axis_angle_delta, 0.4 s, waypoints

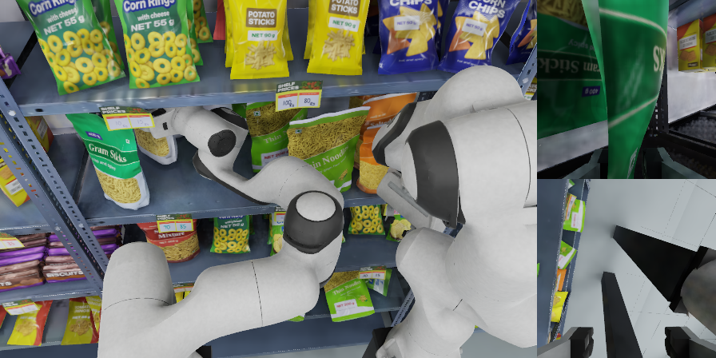R 251 -283 66, -33 31 -89, -92 -31 23, 51. L 596 308 267, 78 63 0, -63 78 1, 17. Camera -290 96 865, 67 -7 -74, -10 -99 0

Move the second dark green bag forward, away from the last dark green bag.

right position: 0.0 0.0 0.0; rotation: -0.53 -0.70 -0.49 0.1; gripper: 5.4
left position: -3.4 -1.3 0.8; rotation: -0.18 -0.21 0.96 4.2; gripper: 1.1
